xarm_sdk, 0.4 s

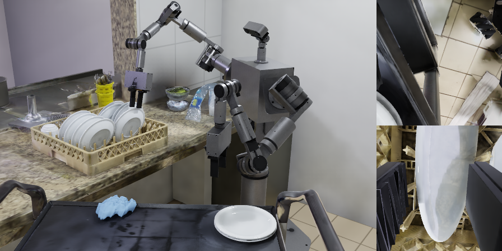R 492 -230 220, 19 19 -96, 55 -83 -5, 35. L 345 446 160, 0 -1 -100, -69 -73 1, 72. Camera 928 1741 844, -32 -88 -34, -94 34 0
right.set_servo_cartesian([492.0, -230.4, 220.3, -177.0, -15.2, 32.7])
right.set_gripper_position(418)
left.set_servo_cartesian([344.9, 445.8, 160.0, 179.3, -0.4, -43.3])
left.set_gripper_position(850)

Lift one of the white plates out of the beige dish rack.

right.set_servo_cartesian([494.9, -226.8, 199.8, -177.1, -15.1, 32.9])
right.set_gripper_position(409)
left.set_servo_cartesian([345.5, 443.7, 161.1, 179.3, -0.5, -43.4])
